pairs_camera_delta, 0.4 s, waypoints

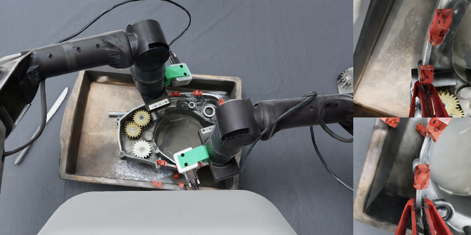R 80 94 807, -11 37 92, -32 -89 32, 5. L -61 -36 847, -4 37 93, 40 86 -33, 4. Camera 885, 4 -33 -94

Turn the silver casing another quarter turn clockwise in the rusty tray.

R: position x=-3 y=-5 z=+5 rotation rx=+0.6 ry=+0.0 rz=+0.7 grip=+17 | L: position x=-2 y=-14 z=+4 rotation rx=+2.2 ry=+0.0 rz=-0.6 grip=+18
